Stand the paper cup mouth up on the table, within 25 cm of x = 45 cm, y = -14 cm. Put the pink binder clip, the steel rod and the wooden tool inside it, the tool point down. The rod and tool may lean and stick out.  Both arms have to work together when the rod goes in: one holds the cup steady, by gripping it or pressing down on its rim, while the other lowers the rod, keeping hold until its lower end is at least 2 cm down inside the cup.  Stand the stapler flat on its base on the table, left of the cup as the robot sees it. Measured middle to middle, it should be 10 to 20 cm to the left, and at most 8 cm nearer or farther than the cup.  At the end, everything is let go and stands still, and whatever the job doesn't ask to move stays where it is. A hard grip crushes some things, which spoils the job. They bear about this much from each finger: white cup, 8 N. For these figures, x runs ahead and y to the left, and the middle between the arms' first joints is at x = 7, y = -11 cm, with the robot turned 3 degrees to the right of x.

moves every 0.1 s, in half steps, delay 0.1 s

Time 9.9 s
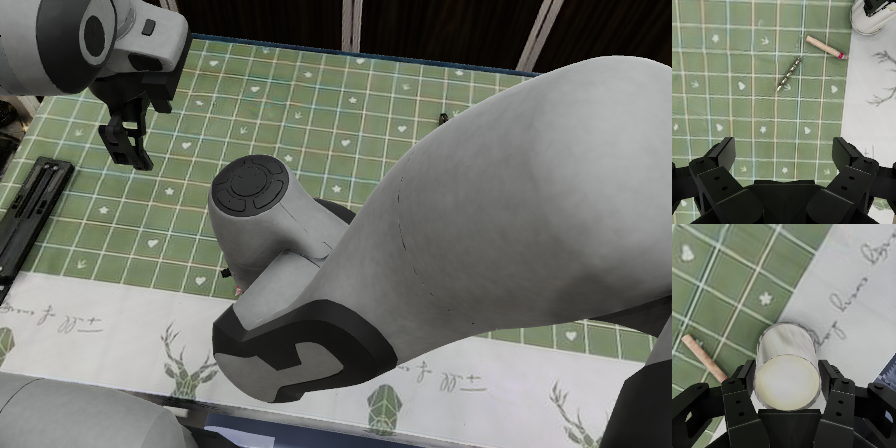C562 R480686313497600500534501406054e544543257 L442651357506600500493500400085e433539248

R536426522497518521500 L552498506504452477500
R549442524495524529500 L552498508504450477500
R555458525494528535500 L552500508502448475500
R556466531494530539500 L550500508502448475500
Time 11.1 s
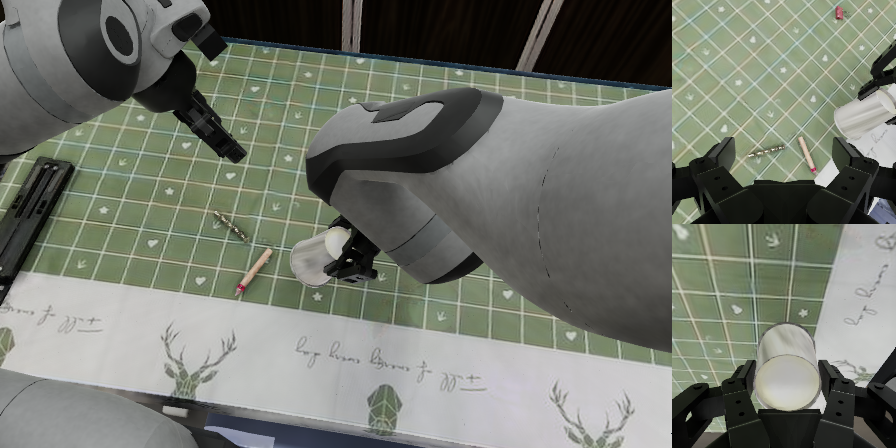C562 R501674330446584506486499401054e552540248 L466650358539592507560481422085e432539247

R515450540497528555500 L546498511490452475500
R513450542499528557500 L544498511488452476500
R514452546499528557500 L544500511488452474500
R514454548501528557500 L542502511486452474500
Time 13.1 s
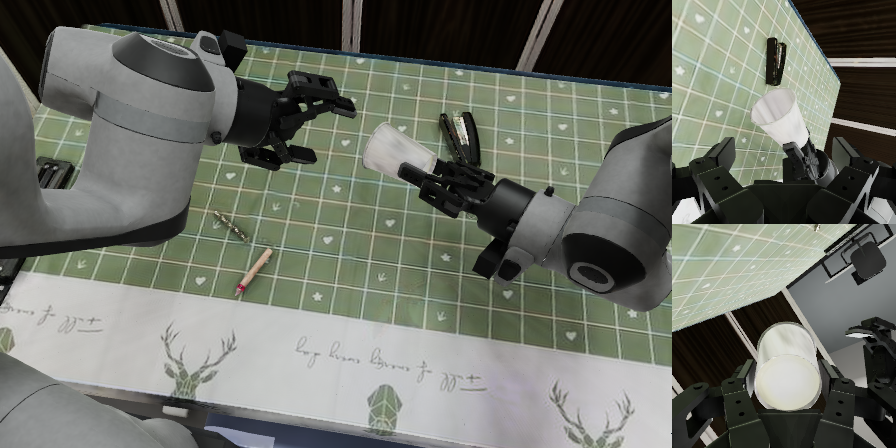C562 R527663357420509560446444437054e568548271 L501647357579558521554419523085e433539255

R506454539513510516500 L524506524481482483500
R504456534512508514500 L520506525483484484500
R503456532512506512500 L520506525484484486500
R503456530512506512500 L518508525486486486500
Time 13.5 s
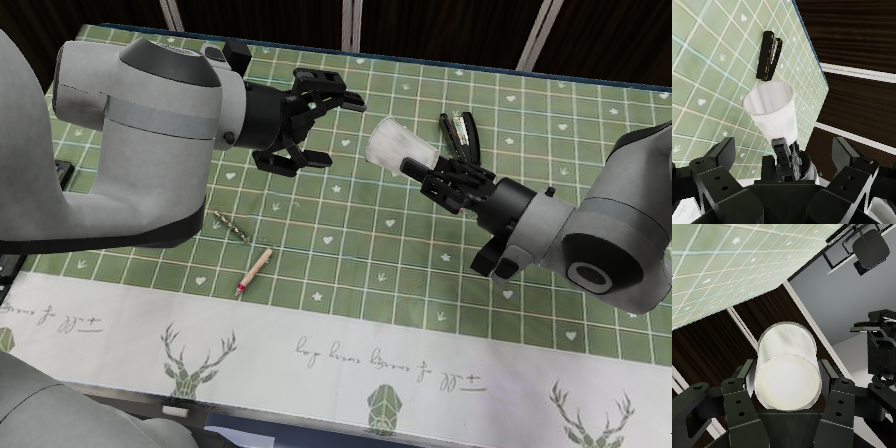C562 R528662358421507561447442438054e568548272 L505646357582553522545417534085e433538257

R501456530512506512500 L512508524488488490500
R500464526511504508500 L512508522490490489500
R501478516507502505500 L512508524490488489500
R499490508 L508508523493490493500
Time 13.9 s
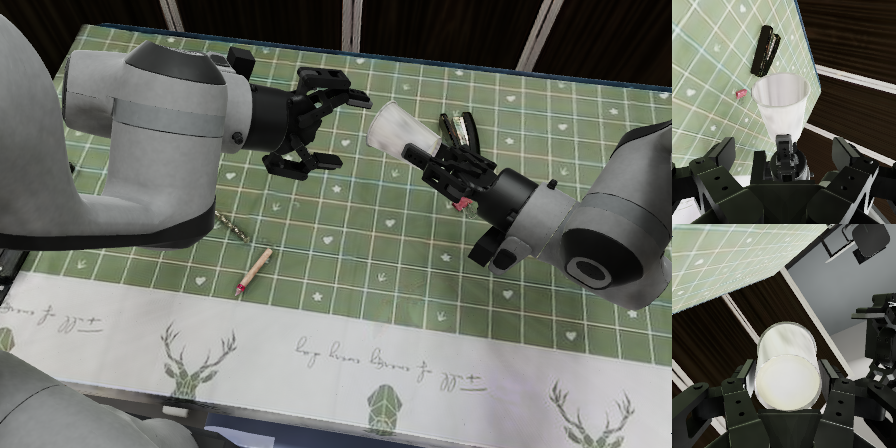C562 R528657362422501563448443437054e568548272 L508646357584550522538417541085e434538258

L504510524495494497500
L500508522
L498508523
L498508523
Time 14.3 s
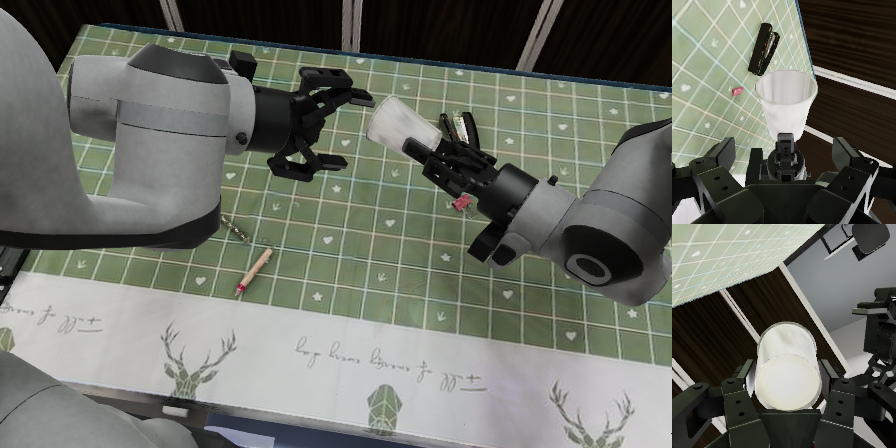C562 R528657362423500563448443436054e568548272 L508646357584549523537417543085e434538259

L498508523
L499508520
L500508514
L501506508
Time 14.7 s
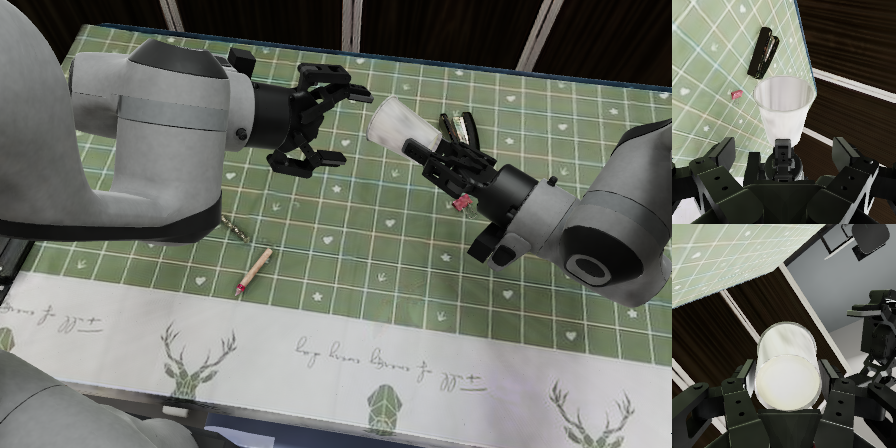C562 R528657362423500563448443436054e568548272 L508647360584549523536418544085e435538261

L500504502
hold
hold
L498496498
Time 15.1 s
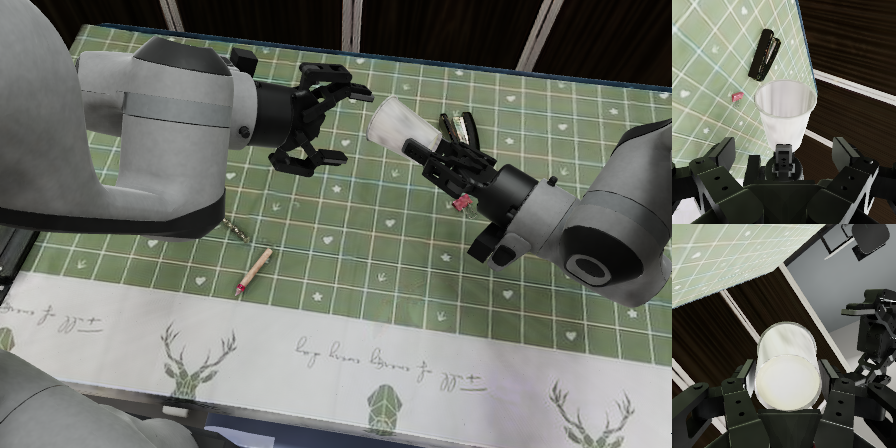C562 R528657362423500563448443436054e568548272 L508648360584549523536418544085e436538262

L497496496
L499496496
L499496496
L499496496
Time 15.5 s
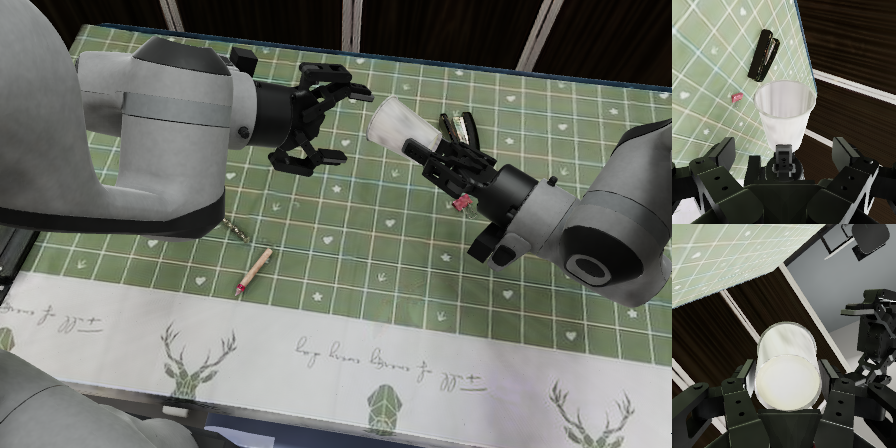C562 R528657362423500563448443436054e568548272 L508648360584549523536418544085e436538262

L499496496
L499496496
L499496496
L499498496
L499498496
L499500496
L499500496
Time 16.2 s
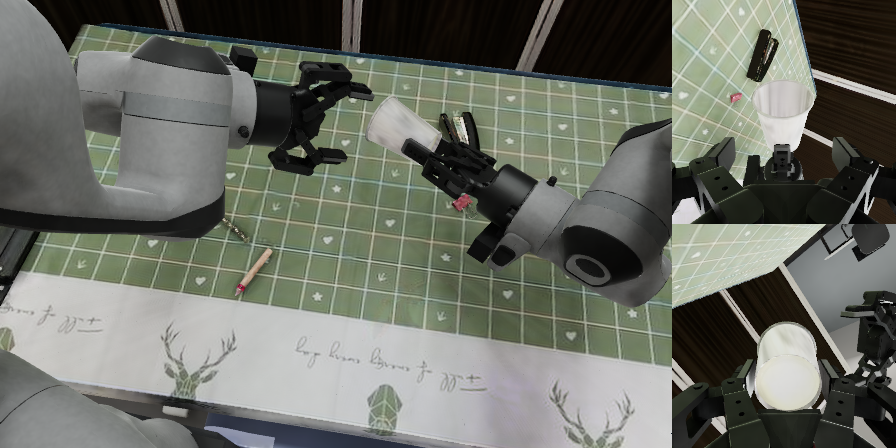C562 R528657362422500563448443436054e568548272 L508647360584549524536417543085e436538262

L499502496
hold
hold
L506504501
L515508504
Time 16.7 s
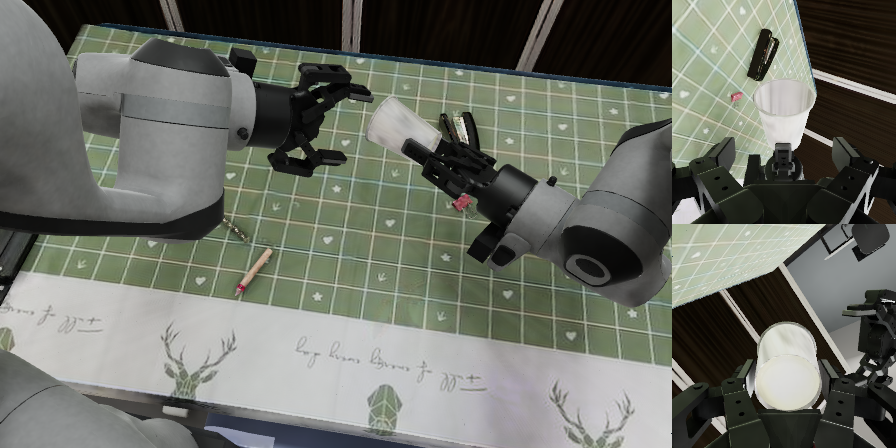C562 R528657362422500563448443436054e568548272 L508647360584549524536417544085e436538262

L532520509
L549532516
L562546522
L572556533
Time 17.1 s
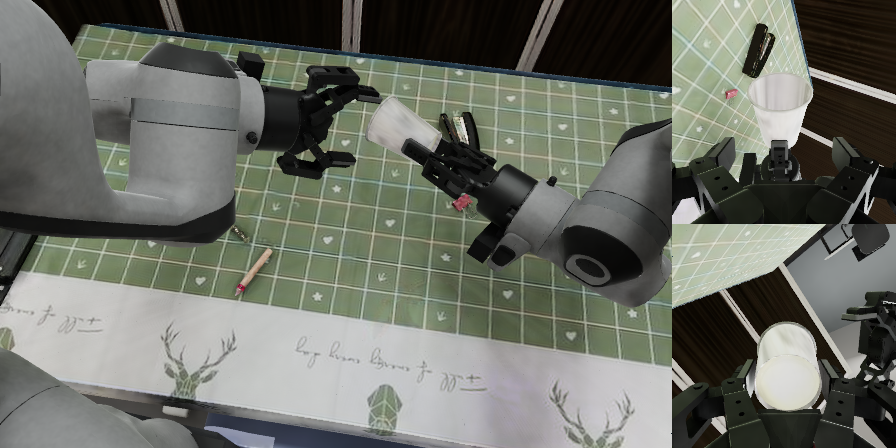C562 R528657362422500563448443436054e568548272 L513648359585546524534416543085e437539264

L569560539499500506500
L564560542499500506500
L549554541499500508500
L538548536499498508500
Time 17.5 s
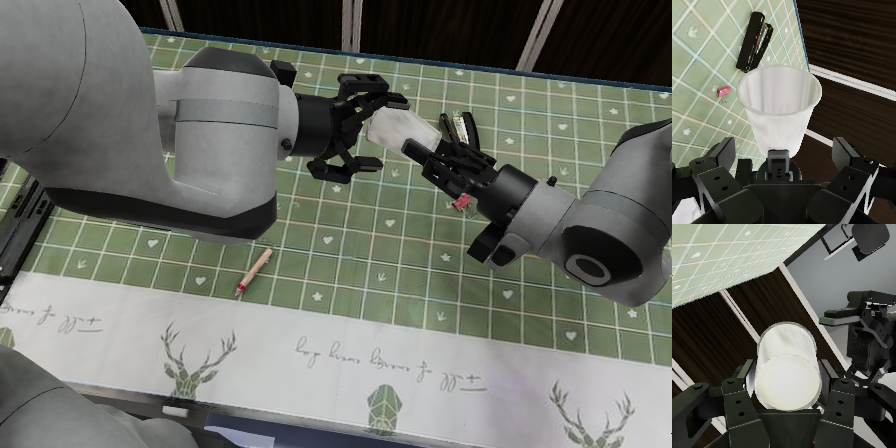C562 R528657362422500563448443436054e568548272 L522653361586546523533416543085e443539271

L528538532499498508500
L521532529499498506500
L514526524499498506500
L510522523499498506500
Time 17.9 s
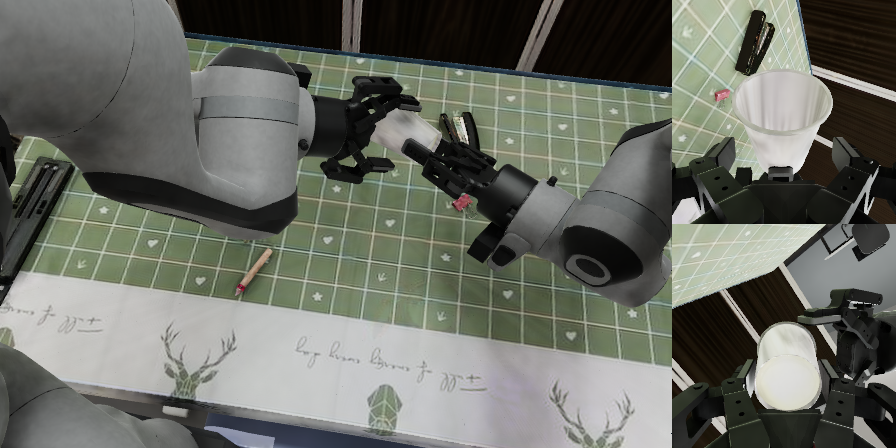C562 R528657362422500563448443436054e568548272 L525655362585546523533416544085e445540275

L507520519499500506500
L507520517499500506500
L507520517499500506477
L507520517499500506477
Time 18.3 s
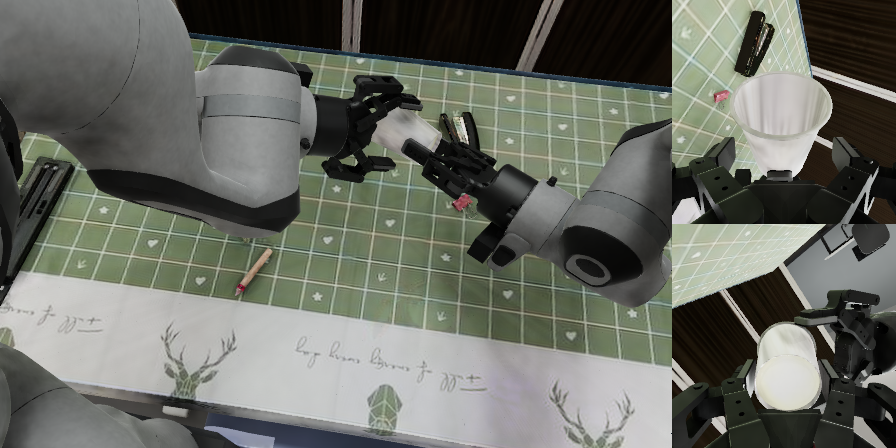C562 R528657362422500563448443436054e568548272 L525656363585547523534417544081e446540276

L507518515499500506480
L506514511501500504490
L503508506
hold
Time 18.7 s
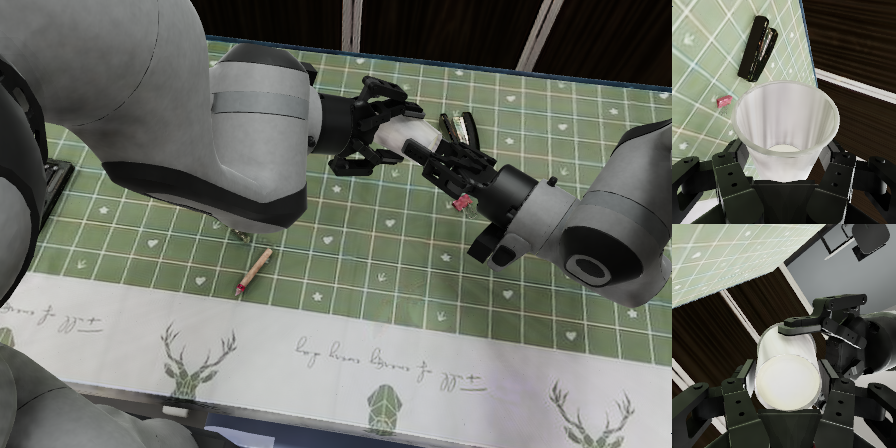C562 R528657362423500563448443436054e568548272 L526658365584549523536418544061e448541278

hold
L498496498
L498496498
L498496498
L498496498
R504500497 L498496498
R505500495 L498496498
R513500490 L498496498
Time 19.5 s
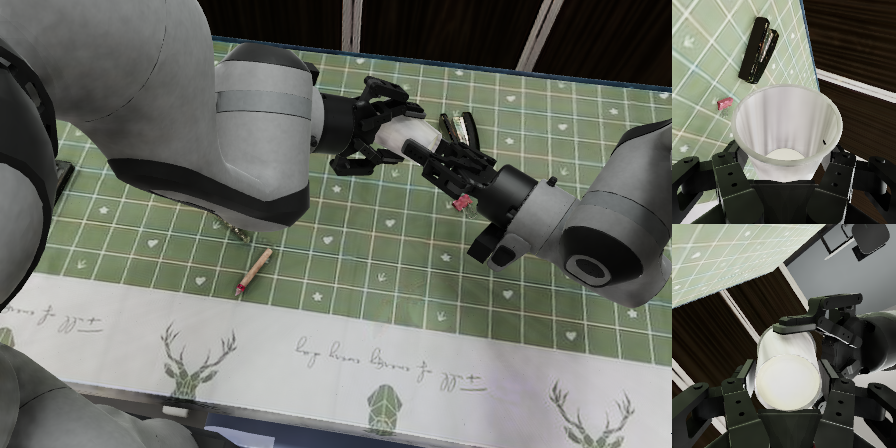C562 R528657362423500563448443436054e568548272 L526658365584549523536417544061e448541279

R520500485 L497496496
R525498478 L497496496
R528498473 L497496496
R535496468 L497496496
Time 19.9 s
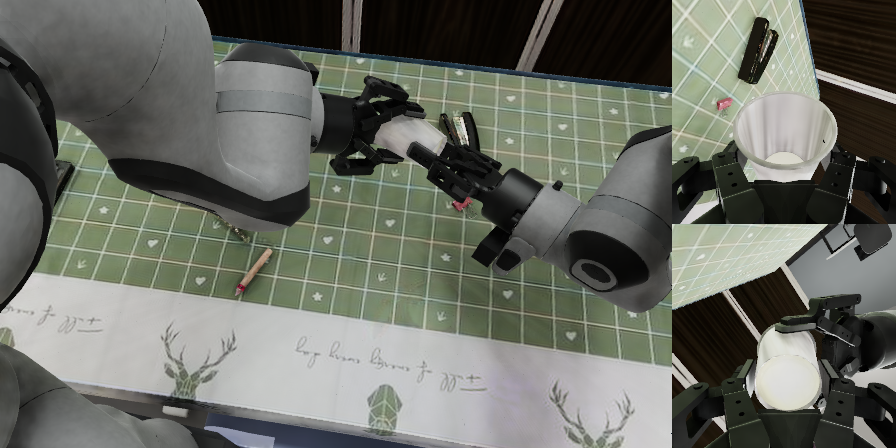C562 R530657360423501564447443437054e569548271 L527658365584549523536417543061e448541279

R541496463 L494496499
R559496450 L492498501
R571494440 L492498501
R555492451503500506500
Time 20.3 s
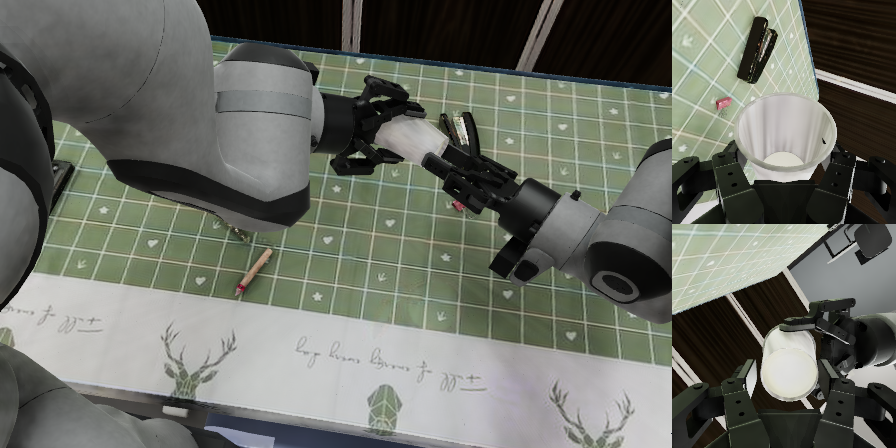C562 R537658355423503564446443437054e571547269 L526658365584549524535417544061e448541278

R559488450502500502516
R560486448500498500516 L502500498
R555484451500496498512
R567476453493498493500 L504502497502504502500
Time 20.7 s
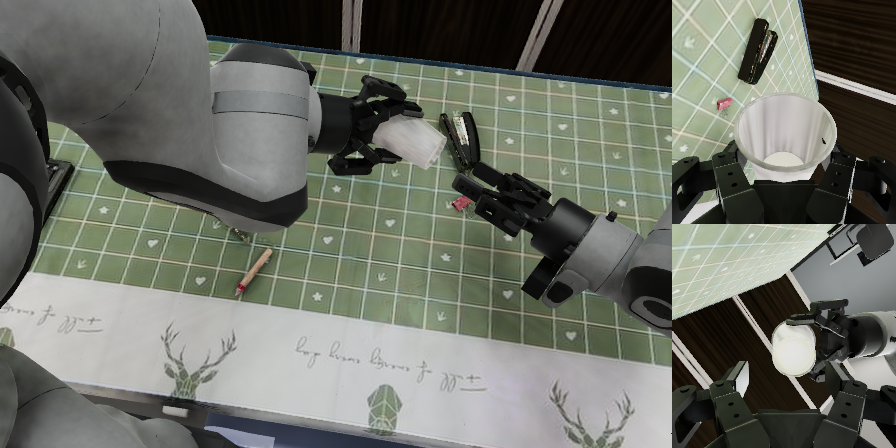C562 R547659348423505564445444438070e573545264 L526658365584549524535417544061e448541278

R574472455486498486500 L502504498506506501500
R565474463484498486500 L502506498509506503500
R571472466478498479500 L502510500515512504500
R575470465473498474500 L500514500523518504500
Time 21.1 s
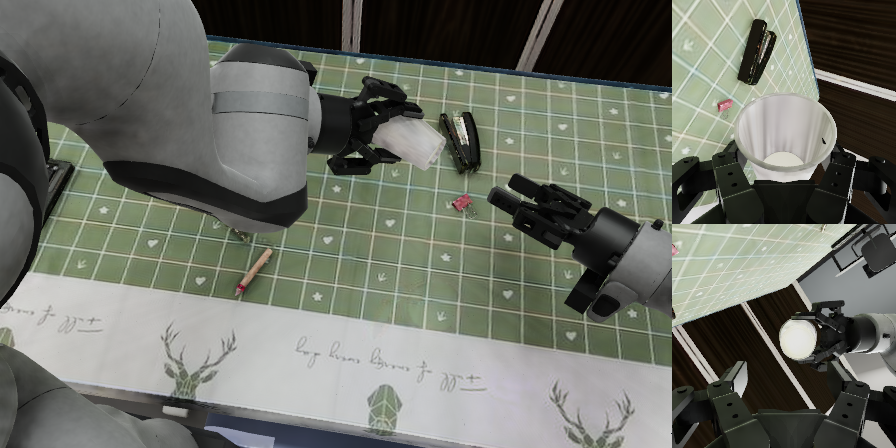C562 R557656343424514563441445441070e573542255 L525658365584549524538416539061e448541278

R564474471476500476500 L500516502523518502500
R572472470475500474500 L500520502525520502500
R575472465473500472500 L499526504529524501500
R566480467476500478500 L501526506525522502500
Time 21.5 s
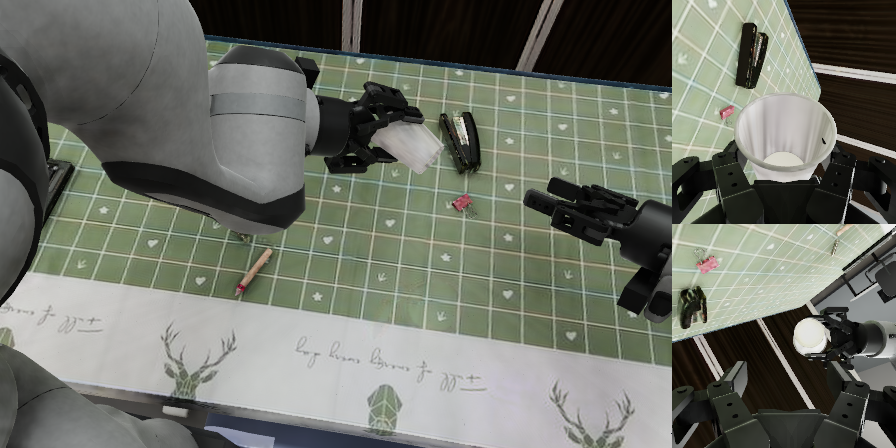C562 R568654339427533560433448447070e568539243 L525659364585548523542413524061e448541279

R572476470474502476500 L501530506527524504500
R578476469471502472500 L501530508531526503500
R569482475474502476500 L503528508527524504500
R577476475473502474500 L501530508529524503500
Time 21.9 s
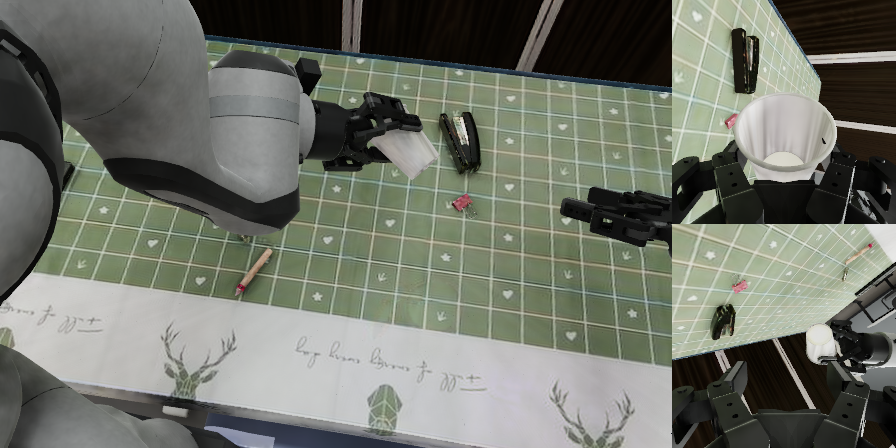C562 R578651334433549555426452453070e563538233 L524661364586546522546411506061e448542281

R581478475473502472500 L502530510531526503500
R571482478476502476500 L504528510527524504500
R577480477473502474500 L502530512527526504500
R581482475471502472500 L502530512529528505500
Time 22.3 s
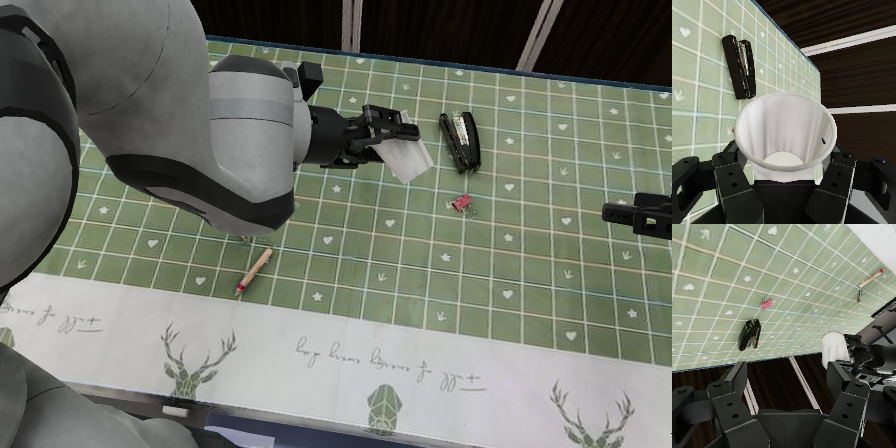C562 R589648330441563550419458458070e560539228 L524663364587545520548413488061e449543283

R571486478474502476500 L504528513527524504500
R576482480473502474500 L505530515529526503500
R581482477471502470500 L504532513531528503500
R572486480473502474500 L504530513525524504500
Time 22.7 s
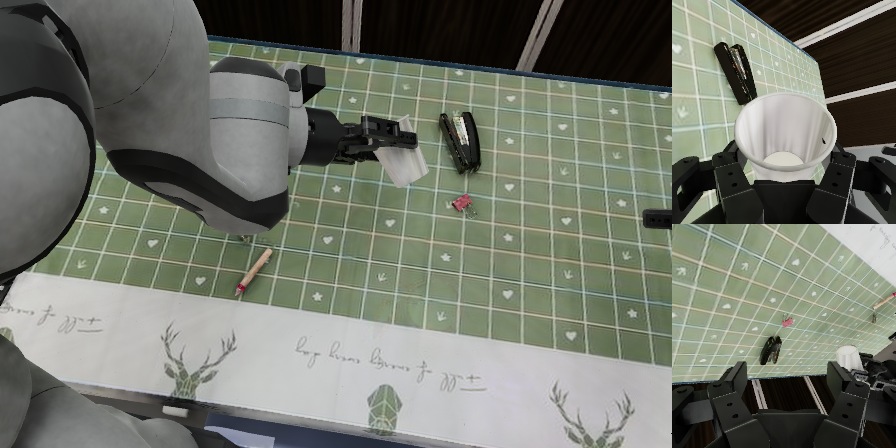C562 R600645326451577541414465462070e557539225 L523665364588545518548418469061e450543285

R578484479471502472500 L502532514527526504500
R583484476471502472500 L502532514529528503500
R576488480474502476500 L504528513527524504500
R582484479473504474500 L502532514529526503500
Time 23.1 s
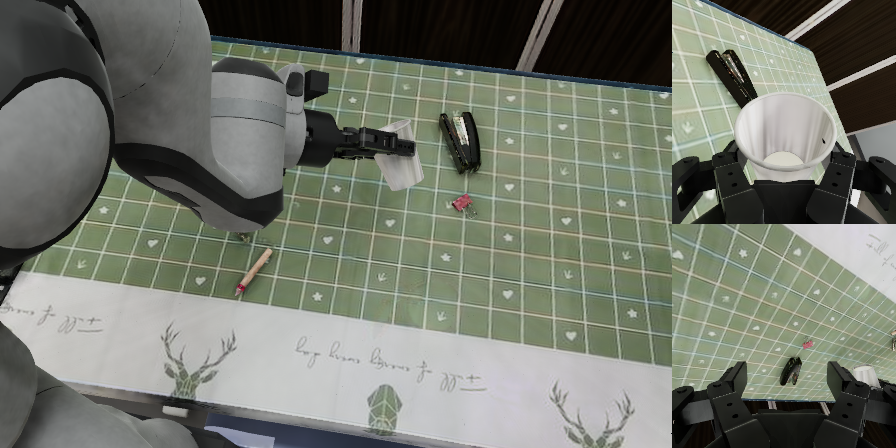C562 R611642322463587532410474466070e556539225 L523668365588544515546425453061e451544288

R585484476471504470500 L502532514531528503500
R576488480473504474500 L504530512527524504500
R582486479473504472500 L502532514527526504500
R588486478471504470500 L502534512529528505500
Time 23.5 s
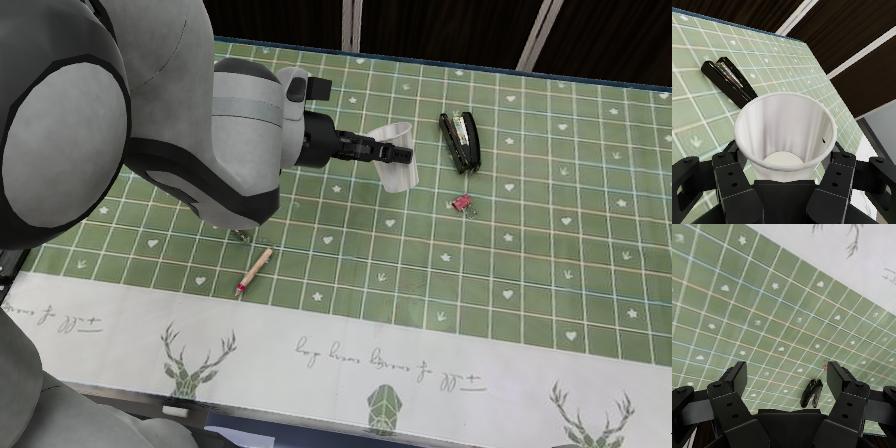C562 R621639318476595522406483469070e555539226 L522670365588545513542434438061e452546290

R580490481473504474500 L502530512525524504500
R586490482473504474500 L502532512529526503500
R592490479471504472500 L502534512533530505500
R575496486476504480500 L502532510527526502500
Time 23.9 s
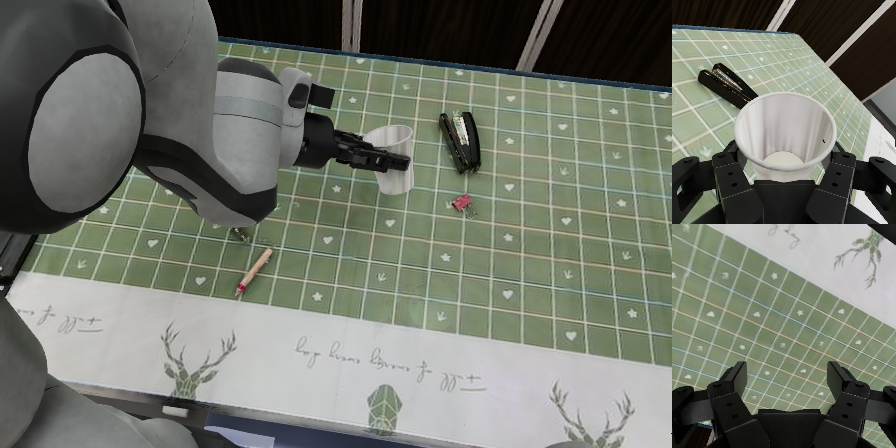C562 R632636313491599510405494470070e554539228 L522672365588546511537447424061e452547293

R563498492479504483500 L500534512529526503500
R552502496482504487500 L500536512531528505500
R540504497486504490500 L500538512537532506500
R529506501489504496500 L500538512539536506500
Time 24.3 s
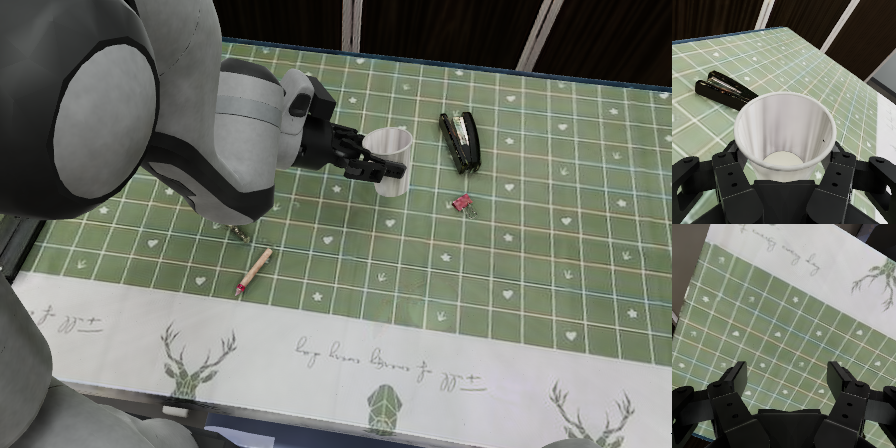C562 R639635311499600503404500471070e555539230 L521675365588547508529462412061e453548295

R521508503494504499500 L500540512541536505500
R517508503494504499500 L498542512541536505500
R517508503494504499500 L498544512541536505500
R515508504494504499500 L500546510539534506500
